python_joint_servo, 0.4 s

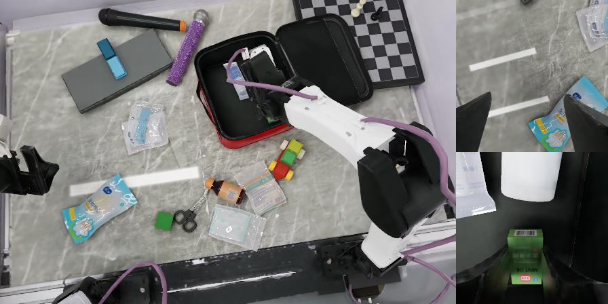R joints 25 118 79 -26 15 8, 413 -149 32, 47 -5 -88, 21 -96 17, 35. L joints 24 74 55 -35 26 31, 308 389 162, 66 -18 -73, -26 -97 1, 85. Camera 146 -5 767, 20 -2 -98, -14 -99 -1
right.servo_j([0.441, 2.054, 1.375, -0.460, 0.255, 0.140])
right.gripper.move(0.035)
left.servo_j([0.427, 1.287, 0.956, -0.608, 0.460, 0.542])
left.gripper.move(0.085)

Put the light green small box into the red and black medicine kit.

right.servo_j([0.433, 2.053, 1.370, -0.455, 0.251, 0.133])
right.gripper.move(0.049)
